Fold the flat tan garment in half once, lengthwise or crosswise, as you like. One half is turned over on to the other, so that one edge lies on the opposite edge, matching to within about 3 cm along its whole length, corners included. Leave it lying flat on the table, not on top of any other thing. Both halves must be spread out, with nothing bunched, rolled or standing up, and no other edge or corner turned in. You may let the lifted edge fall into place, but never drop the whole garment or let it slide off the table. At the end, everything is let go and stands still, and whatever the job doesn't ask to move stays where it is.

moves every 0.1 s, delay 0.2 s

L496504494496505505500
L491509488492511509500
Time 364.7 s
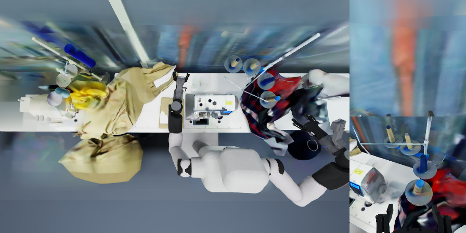C586 R674707267468558575593503538070e675715155 L509737343511527596599503488071e500763212

L484507486491512512495
L483506486491512513495
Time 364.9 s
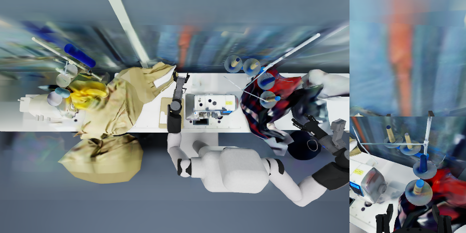C586 R674707267468558575593503538070e675715155 L509739341516532593598505482071e496762212

L484506486491513512494
L483508486491512512500
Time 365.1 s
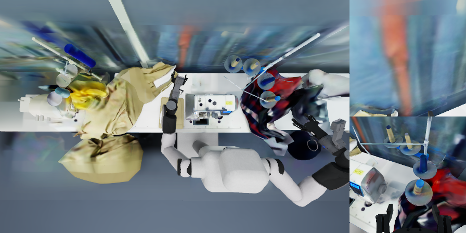C586 R674707267468558575593503538070e675715155 L506741337523542588594513469067e483757212

L482509486491511513495
L484509486490512513500
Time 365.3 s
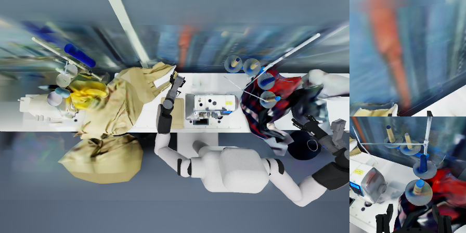C586 R674707267468558575593503538070e675715155 L504742335527547584591517462065e475753212

L485510485490513512495
L484509485491513512500
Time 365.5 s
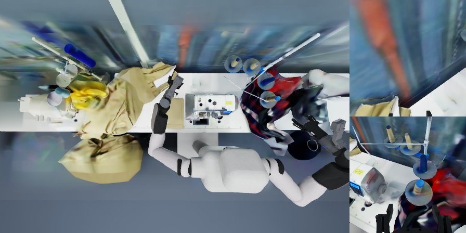C586 R674707267468558575593503538070e675715155 L502744332529555578586521453062e466746211

L485511484490512512500e466455499
L485511484490512512500e471455500
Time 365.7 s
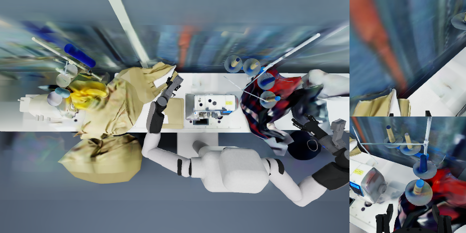C586 R674707267468558575593503538070e675715155 L499746329532563571579524443059e458738211

L485512482491513513495
L486512482491512513495
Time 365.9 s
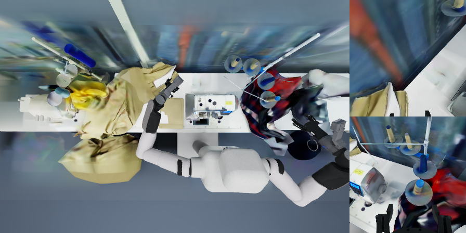C586 R674707267468558575593503538070e675715155 L497749324533572561569526432058e451728211

L488513481490512512494
L489512482490513512500
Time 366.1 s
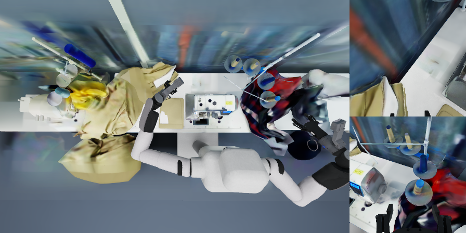C586 R674707267468558575593503538070e675715155 L494751320532579553560526424054e448721211

L489513481491513512495
L490513480491512512500
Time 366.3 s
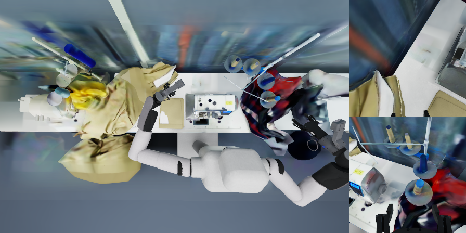C586 R674707267468558575593503538070e675715155 L493754317531583546552525419052e446717212

L491515478491512512500e496480505
L493515478491513511500e497481506
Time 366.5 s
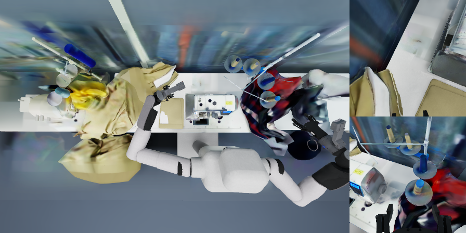C586 R674707267468558575593503538070e675715155 L491756313527589537542524413050e445713213

L492515476490513511495
L493516476490512511495
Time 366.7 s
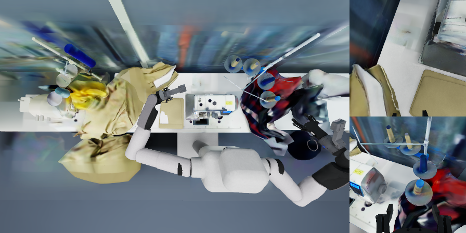C586 R674707267468558575593503538070e675715155 L490761307522594526529519406049e444709215

L493516475491512512494
L492515473491513512500
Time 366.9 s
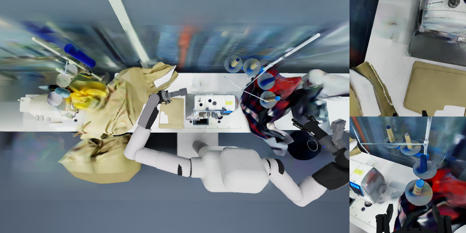C586 R674707267468558575593503538070e675715155 L489764302517597518520514403045e444705216

L494514472491514512495
L493515471491513512500
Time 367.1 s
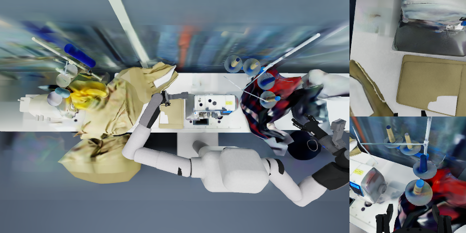C586 R674707267468558575593503538070e675715155 L488767297511599511512510401043e443701217

L495515470495508507500
L496515470498503502500
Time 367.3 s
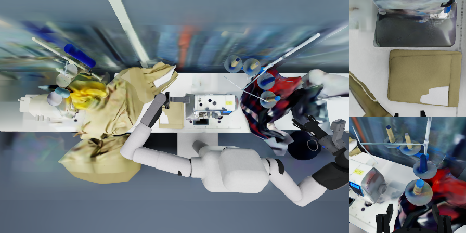C586 R674707267468558575593503538070e675715155 L486771291504600504502504400040e443696218

L497511480
L498513478
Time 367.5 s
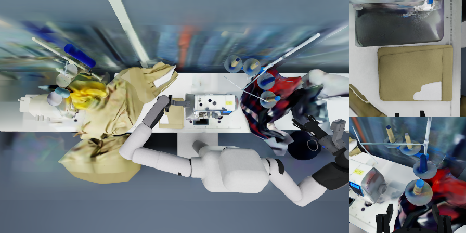C586 R674707267468558575593503538070e675715155 L486774286500600501497501400039e443693217

L497516473
L497514475
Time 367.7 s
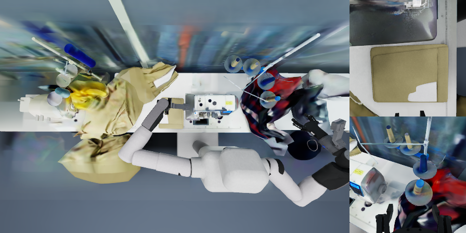C586 R674707267468558575593503538070e675715155 L485776282500600501497501400039e442693213

L498513476
L499513476
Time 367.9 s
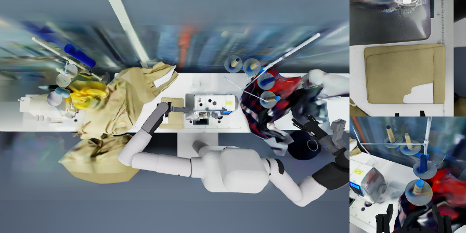C586 R674707267468558575593503538070e675715155 L485779276500600500497500400039e441694209

L498514475
L499508485
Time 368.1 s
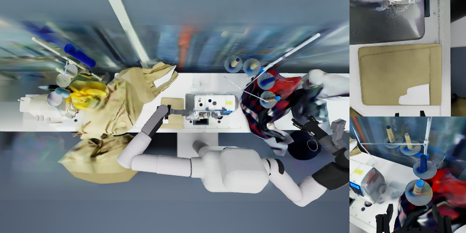C586 R674707267468558575593503538070e675715155 L485781273500600501497501400039e441694206

L499507487
L499507488
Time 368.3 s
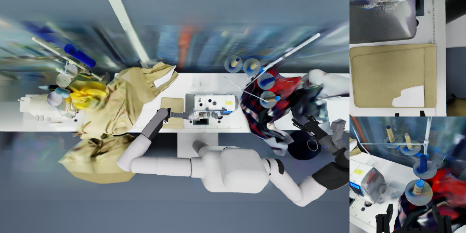C586 R674707267468558575593503538070e675715155 L484783269500600501497501400039e441694203

L499508486
L500506489
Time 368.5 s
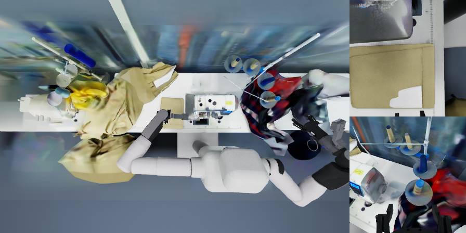C586 R674707267468558575593503538070e675715155 L484785266500600501497501400039e441694201

L500505491
L500505492
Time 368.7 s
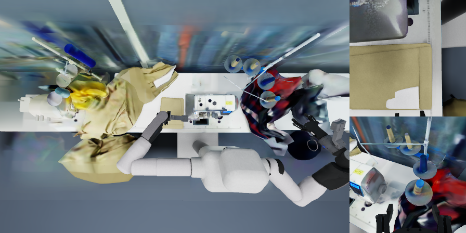C586 R674707267468558575593503538070e675715155 L484786265500600501497501400039e441694200

L500505492
L500504492
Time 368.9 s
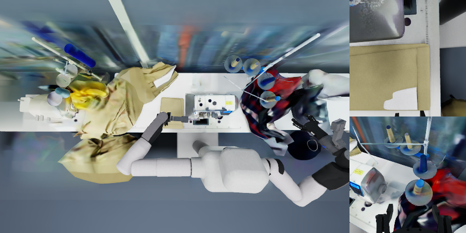C586 R674707267468558575593503538070e675715155 L484787263500600501497501400039e441693199

L499504493
L499502495
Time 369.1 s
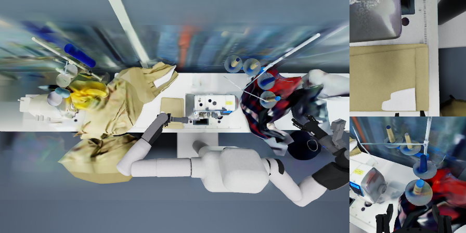C586 R674707267468558575593503538070e675715155 L484787262500600501497501400039e441693198

L500501497
hold
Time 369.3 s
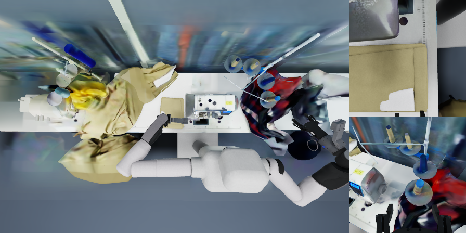C586 R674707267468558575593503538070e675715155 L484788261500600500497500400039e441693197

hold
hold
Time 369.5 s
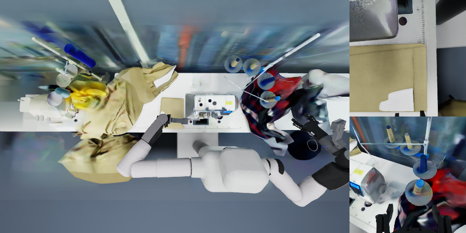C586 R674707267468558575593503538070e675715155 L484788261500600500497500400039e441693197

L505510489
L509520478
L509520475
L508523478
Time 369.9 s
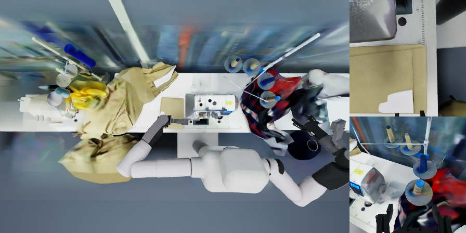C586 R674707267468558575593503538070e675715155 L485790259500600501497501400039e441693197

L508528480
L509530477
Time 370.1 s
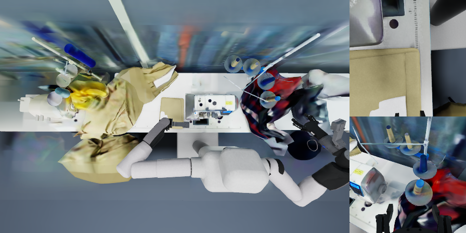C586 R674707267468558575593503538070e675715155 L487794254500600501497501400039e441693196

L508532481
L506535485
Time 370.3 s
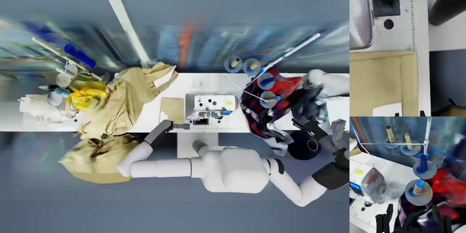C586 R674707267468558575593503538070e675715155 L488800251500600502497502400039e441694198

L502524490
L500516493
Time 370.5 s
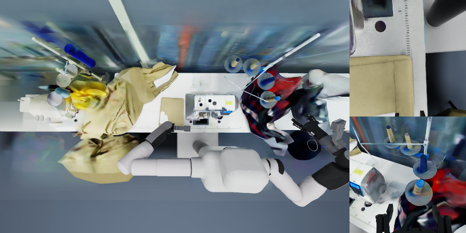C586 R674707267468558575593503538070e675715155 L490808248501600502497502400039e441695201

L500515498
L499511498500500500462
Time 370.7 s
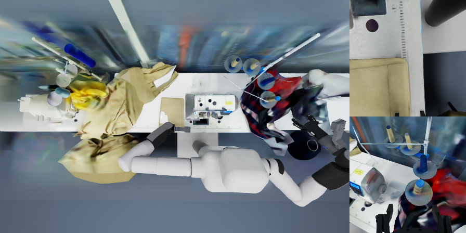C586 R674707267468558575593503538070e675715155 L491811247501600501497501400039e441696203

L499504498500500500462
L499502496498500500475
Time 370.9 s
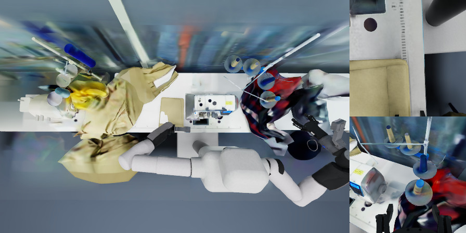C586 R674707267468558575593503538070e675715155 L491813247501600502497502400026e441697205

L499501499499500500492
L499500500500499500492
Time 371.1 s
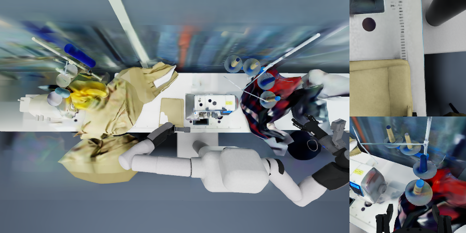C586 R674707267468558575593503538070e675715155 L491814246501600501497501400010e441697205

L499500501500499500492
L499490503
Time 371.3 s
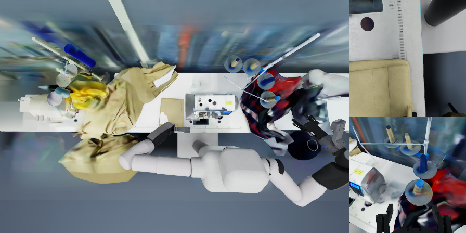C586 R674707267468558575593503538070e675715155 L491814246501600500497500400010e441697205

L499481506
L500472514
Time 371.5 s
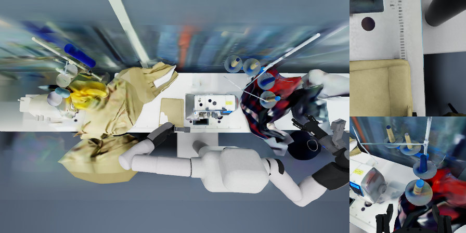C586 R674707267468558575593503538070e675715155 L490813246501600499497499400009e441697204

L500468520
L500479516
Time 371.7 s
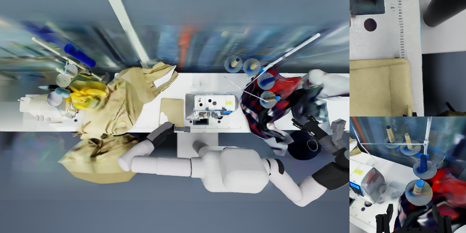C586 R674707267468558575593503538070e675715155 L490808247501600498497498400010e441696202

L500491509
L500498502
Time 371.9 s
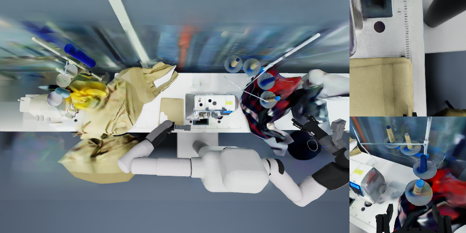C586 R674707267468558575593503538070e675715155 L490803250501600500498500400009e441695201

L500499502
L500499502
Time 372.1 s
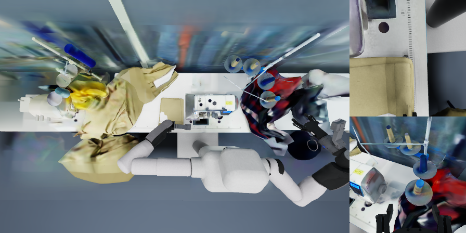C586 R674707267468558575593503538070e675715155 L490803250501600500498500400009e441695201

L500499502
L500499502
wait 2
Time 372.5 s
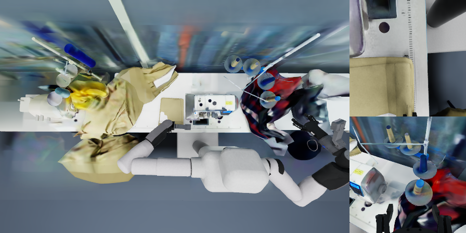C586 R674707267468558575593503538070e675715155 L490803251501600500498500400009e441695201

L500486510
L500471519
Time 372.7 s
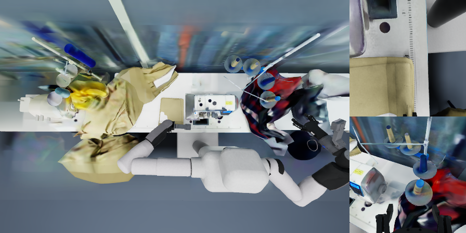C586 R674707267468558575593503538070e675715155 L490803251501600500498500400009e441695201

L501461530
L502458535
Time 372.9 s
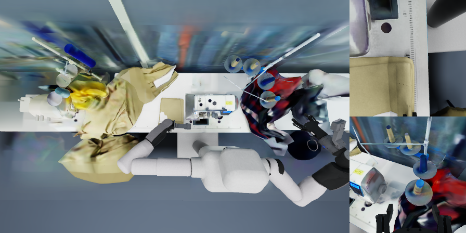C586 R674707267468558575593503538070e675715155 L490797254500600499498499400009e441694201

L502462544
L502467550
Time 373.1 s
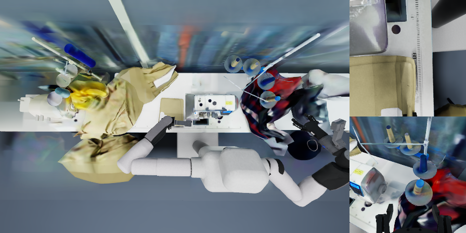C586 R674707267468558575593503538070e675715155 L490789260500600499498499400009e441694203

L503480547
L503490542
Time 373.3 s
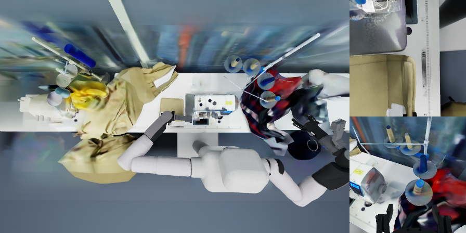C586 R674707267468558575593503538070e675715155 L490783269500600499498499400009e441695208

L503495537
L502497525
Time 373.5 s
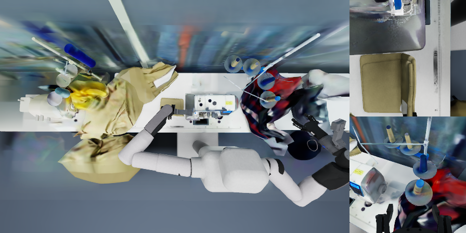C586 R674707267468558575593503538070e675715155 L490781276500600501498501400009e442695213

L502503525
L502509529
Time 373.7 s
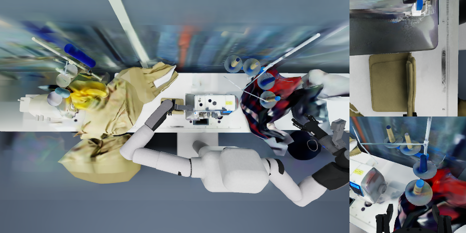C586 R674707267468558575593503538070e675715155 L491780283500600501498501400009e443695218

L503512535e513497532
L502509523e510494523
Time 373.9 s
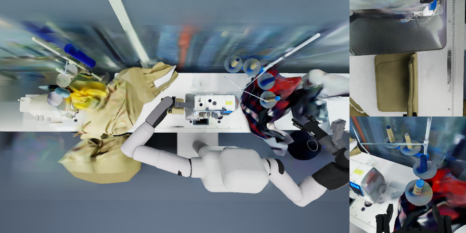C586 R674707267468558575593503538070e675715155 L491781289500600501498501400009e445696224

L499512522
L500519524
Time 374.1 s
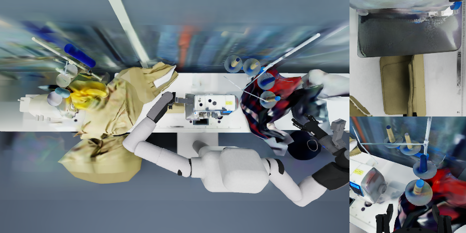C586 R674707267468558575593503538070e675715155 L492783294501600500498500400009e447696228

L501525526
L501518516
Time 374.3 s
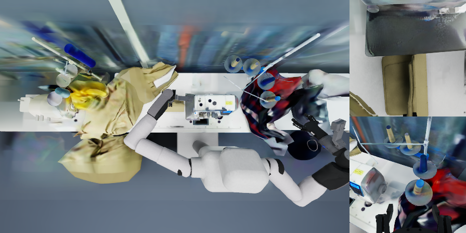C586 R674707267468558575593503538070e675715155 L491785299501600501498501400009e449696232

L501521513
L501528515e514504520
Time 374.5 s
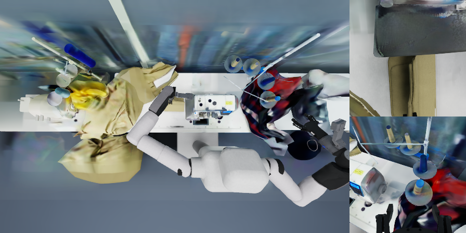C586 R674707267468558575593503538070e675715155 L491789304500600501497501400009e451697236

L502533516e517507522
L499534513
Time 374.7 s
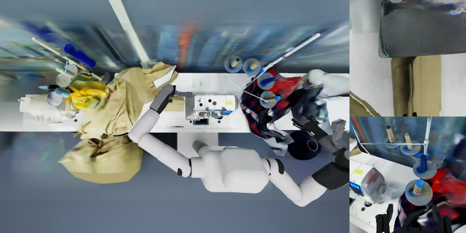C586 R674707267468558575593503538070e675715155 L492795308501600501498501400009e454699241

L499538508
L499539502
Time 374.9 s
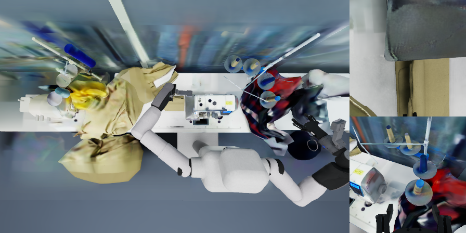C586 R674707267468558575593503538070e675715155 L492799311501600502497502400009e457700244

L499527494497500501518
L499514490497500501518
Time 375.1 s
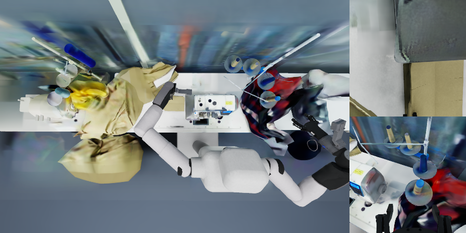C586 R674707267468558575593503538070e675715155 L492805315501600503498503400009e459703246

L500505495498500500514
L500502497
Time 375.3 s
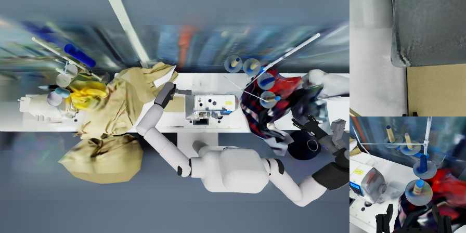C586 R674707267468558575593503538070e675715155 L492810314500600501498501400023e461705248

L500502497
L500502498
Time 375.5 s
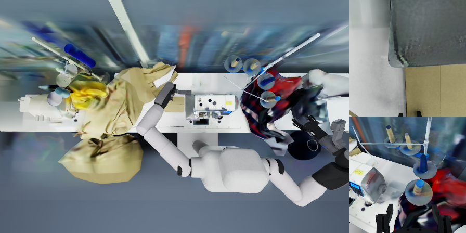C586 R674707267468558575593503538070e675715155 L492810313500600501498501400026e461705248

L500501498
L499489498500500500513
